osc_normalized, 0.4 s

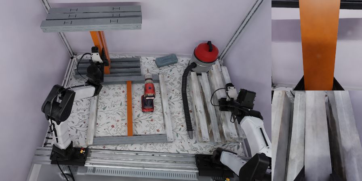R 310 -454 139, 65 -3 -76, 1 -100 5, 34. L 545 263 266, 98 7 21, 6 -100 3, 30. Camera -99 15 955, 49 3 -87, 5 -100 -1

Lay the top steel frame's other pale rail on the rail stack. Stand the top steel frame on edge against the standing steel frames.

[0.000, 0.000, 0.000, 0.000, 0.000, 0.000, 0.79, 0.001, 0.001, 0.001, 0.000, 0.000, 0.000, 0.81]
